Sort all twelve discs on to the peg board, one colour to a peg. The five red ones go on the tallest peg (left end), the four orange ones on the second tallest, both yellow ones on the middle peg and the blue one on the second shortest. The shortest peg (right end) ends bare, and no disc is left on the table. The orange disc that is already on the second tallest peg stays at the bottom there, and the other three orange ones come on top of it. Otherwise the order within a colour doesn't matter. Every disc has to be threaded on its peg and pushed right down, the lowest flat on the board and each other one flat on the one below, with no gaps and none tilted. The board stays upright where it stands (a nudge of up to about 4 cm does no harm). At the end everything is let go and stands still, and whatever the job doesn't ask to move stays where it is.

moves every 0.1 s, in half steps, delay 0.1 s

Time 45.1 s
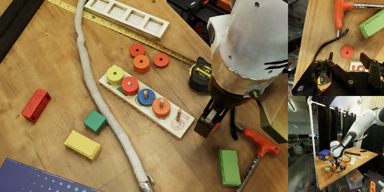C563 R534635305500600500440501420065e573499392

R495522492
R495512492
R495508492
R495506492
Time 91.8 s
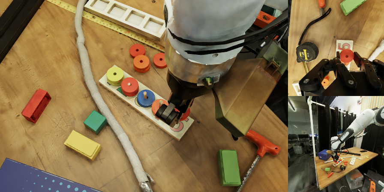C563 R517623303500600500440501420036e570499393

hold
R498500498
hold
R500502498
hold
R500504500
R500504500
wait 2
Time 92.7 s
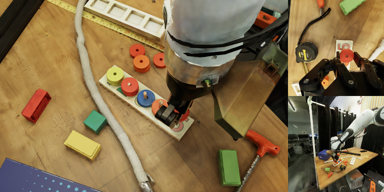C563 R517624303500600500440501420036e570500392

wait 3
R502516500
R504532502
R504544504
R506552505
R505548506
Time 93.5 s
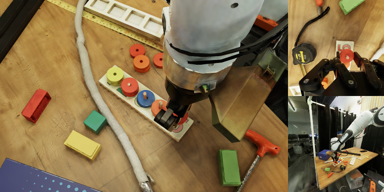C563 R516628303500600500440500420036e569501390

R505542506
R506532505
R506526505
R506516505
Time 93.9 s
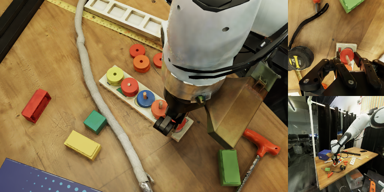C563 R516634303500600501440501420036e567503388

R506508505
R506502505
R506502505
R506502505
R506502505
R506502505
R506502505
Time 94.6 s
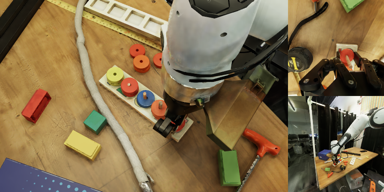C563 R516635303500600500440500420036e567503387

R506502505
R506502505
R506502505
R506502505
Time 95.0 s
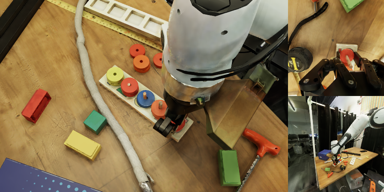C563 R516635303500600500440500420036e567503387

R506502505
R506502505502500500530
R504502504502500500530
R504488504502500500529
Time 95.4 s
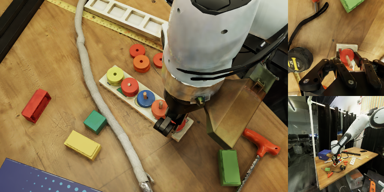C563 R517636304500600500440501420045e567503387

R498470498500500500520
R497448494500500502511
R496430496
R490436503
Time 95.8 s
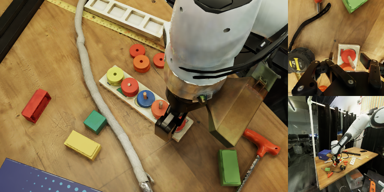C563 R517633303500600500440500420065e568502389

R485446509
R457464530502502500500
R431476552
R397484579502504500500
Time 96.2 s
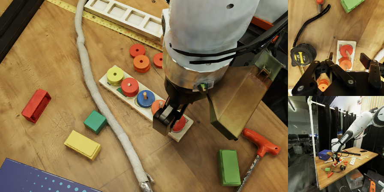C563 R514629306500600499440499420065e568500392

R377484596502506500500
R386482586
R405480572
R442484541
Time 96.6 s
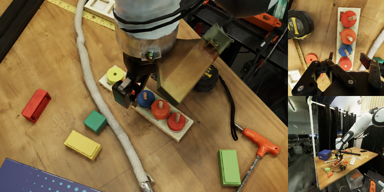C563 R496629320500600500437500422065e564500395

R470488518
R488502503
R494516497
R492520495
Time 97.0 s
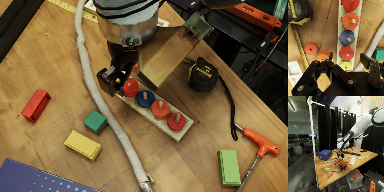C563 R494630323501600500437501422065e563500395

R489520491
R487512489
R487504487
R485498487
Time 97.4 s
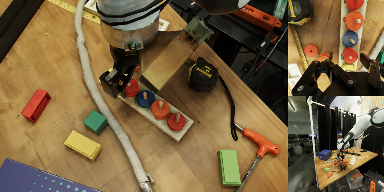C563 R495633323501600501437501422065e562501394

R485494487
R487494487
R487494487
R487494489
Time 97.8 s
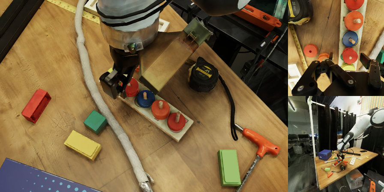C563 R494633323501600500438500422065e562501394

R489494491
R491498493
R494500495
hold
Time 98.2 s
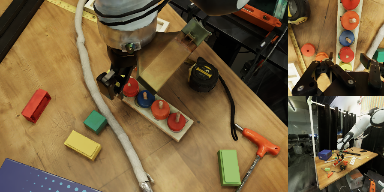C563 R493632322500600499438499422065e562501394

hold
hold
hold
R502498504
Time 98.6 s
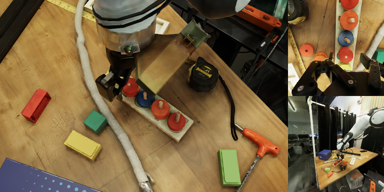C563 R493633322500600500438500422065e562501393

R502498502
R502498502
R504498502
R504498502
R504498502
R504498502
R504498502
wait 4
R500498500500502500460
R500496500500502500460
R500496500500502500462
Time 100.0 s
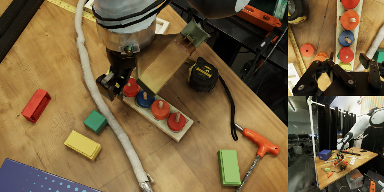C563 R493633322500600500438500422053e562501393

R500498500500502500472
R500498500500502500482
R500500502500502500489
R500500502500502500489
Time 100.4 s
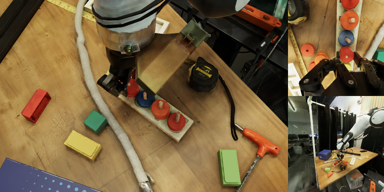C563 R493632322500600500437500422035e562501394

R500500502500502500489
R502488502
R504476504
R504448500
R506422499
R526422480
R545432464
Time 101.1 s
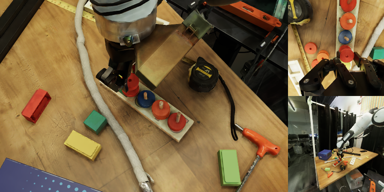C563 R494624321501600500437500422035e565499396

R582460435
R606484413
R608500411
R597506418
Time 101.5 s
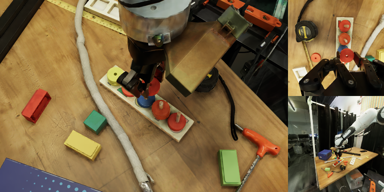C563 R509618310502600499437500422035e570497398

R559512445
R527516466
R499524484
R489530491
